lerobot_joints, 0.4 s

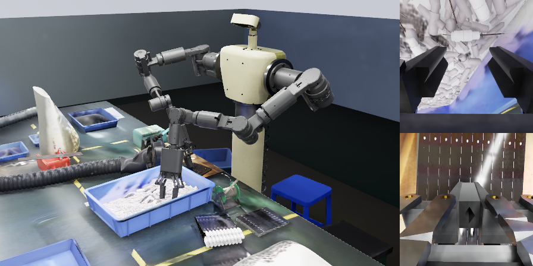R joints -14 67 -19 -97 88 49 -38, 253 -146 32, -13 36 -92, 94 35 1, 0. L joints -138 -110 164 -52 -21 94 85, 534 133 62, 26 23 -94, -49 87 7, 45. Camera 1243 1419 878, -52 -78 -34, -83 56 0
{"right_j1.pos": -13.6, "right_j2.pos": 67.5, "right_j3.pos": -19.1, "right_j4.pos": -97.1, "right_j5.pos": 88.1, "right_j6.pos": 49.2, "right_j7.pos": -38.2, "right_grip.pos": 0, "left_j1.pos": -138.4, "left_j2.pos": -109.9, "left_j3.pos": 163.5, "left_j4.pos": -51.8, "left_j5.pos": -21.2, "left_j6.pos": 93.5, "left_j7.pos": 84.7, "left_grip.pos": 59}

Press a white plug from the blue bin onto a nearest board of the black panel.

{"right_j1.pos": -13.6, "right_j2.pos": 67.5, "right_j3.pos": -19.1, "right_j4.pos": -97.1, "right_j5.pos": 88.1, "right_j6.pos": 49.2, "right_j7.pos": -38.2, "right_grip.pos": 0, "left_j1.pos": -136.2, "left_j2.pos": -112.2, "left_j3.pos": 159.6, "left_j4.pos": -48.8, "left_j5.pos": -16.7, "left_j6.pos": 93.1, "left_j7.pos": 86.6, "left_grip.pos": 61}
